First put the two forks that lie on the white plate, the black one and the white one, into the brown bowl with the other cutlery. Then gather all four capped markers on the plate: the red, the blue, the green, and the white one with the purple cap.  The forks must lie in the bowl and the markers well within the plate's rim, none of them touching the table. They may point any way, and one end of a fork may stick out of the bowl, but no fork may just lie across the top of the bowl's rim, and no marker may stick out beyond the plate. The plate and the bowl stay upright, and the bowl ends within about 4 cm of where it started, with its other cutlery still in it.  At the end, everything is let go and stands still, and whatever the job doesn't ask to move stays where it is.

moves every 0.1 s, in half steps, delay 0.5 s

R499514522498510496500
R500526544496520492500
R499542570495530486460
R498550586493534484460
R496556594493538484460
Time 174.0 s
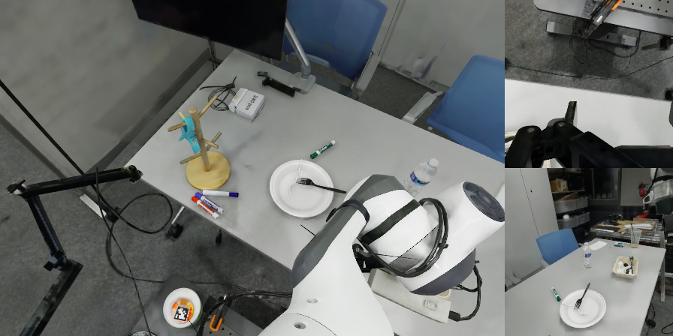C559 R557688294474596487410481538089e482588235

R496556594495540486460
R498554594497540486467
R500552592497542486477
R502550594497542484487
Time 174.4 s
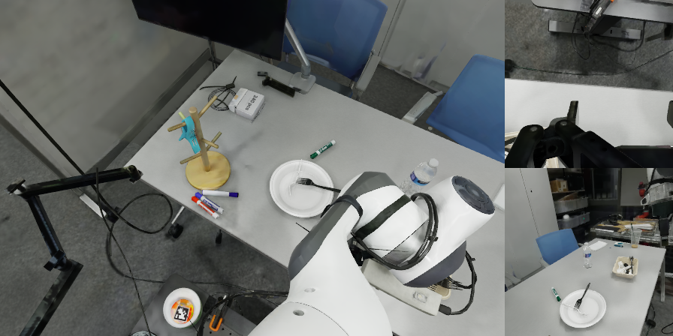C559 R557692301479597487413487548075e483588238

R504548596499542484500
R506548598499542484500
R506548598499542484500
R506550596499542484500
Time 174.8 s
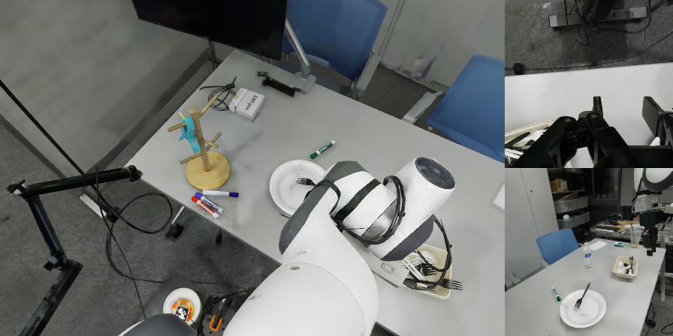C559 R556701313484598487423496564035e486588245

R508550596499540484500
R508550596499540484500
R510550596499540484500
R512550595499540482500
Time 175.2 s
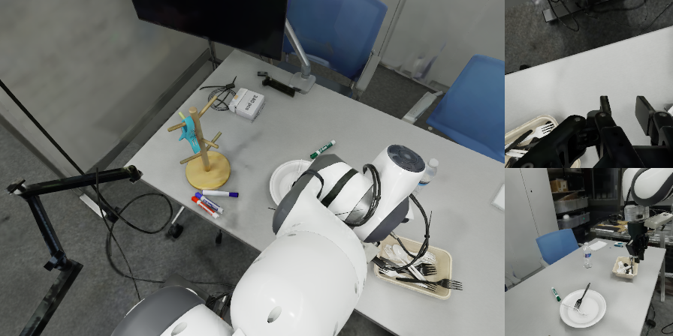C559 R556708326490599489437503578032e490590253

R514552595499540482500
R514552595499540482500
R514552595499540482500
R514552597501540482500
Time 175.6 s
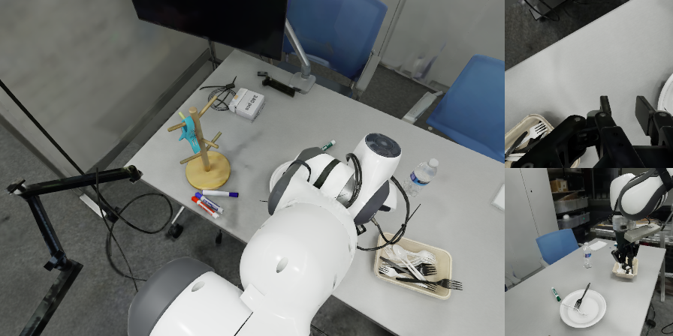C559 R555716339495599490455507589032e493593262

R514552597501540482500
R514552597503540480500
R516552595503540480500
R518554595503540480500
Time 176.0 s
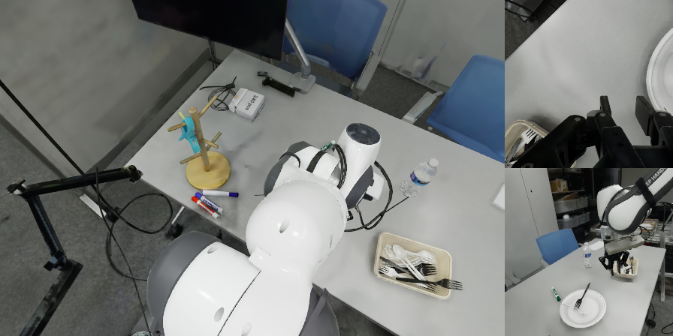C559 R555723351501600491474509596032e495598272

R518554595503540480500
R518556595505538480500
R518554593505538480500
R519540571503528484500
